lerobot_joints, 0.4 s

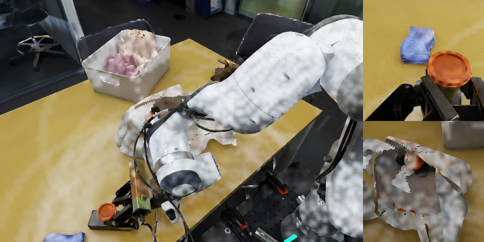R joints 31 10 23 -136 157 152 9, 333 514 68, 33 82 -47, 93 -37 0, 42. Camera -21 495 746, 59 -38 -71, -55 -84 0
{"j1.pos": 31.3, "j2.pos": 10.4, "j3.pos": 23.0, "j4.pos": -136.4, "j5.pos": 156.6, "j6.pos": 152.2, "j7.pos": 9.3, "grip.pos": 48}

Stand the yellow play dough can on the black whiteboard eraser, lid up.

{"j1.pos": 31.5, "j2.pos": 12.0, "j3.pos": 22.6, "j4.pos": -135.4, "j5.pos": 158.6, "j6.pos": 152.4, "j7.pos": 7.3, "grip.pos": 2}
